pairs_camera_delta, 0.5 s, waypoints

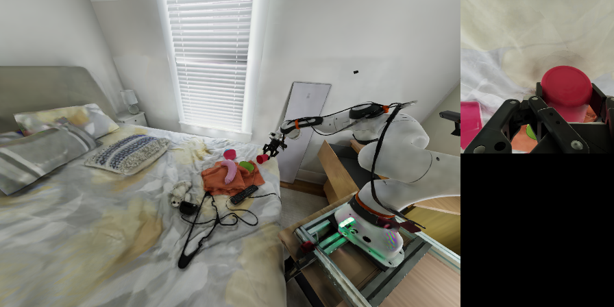R 298 31 1123, -51 84 19, 53 49 -69, 57. Camera 693, 3 -83 -56

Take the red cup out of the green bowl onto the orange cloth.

position x=-1 y=+9 z=+9 rotation rx=-1.1 ry=-1.7 rz=+0.3 grip=-39
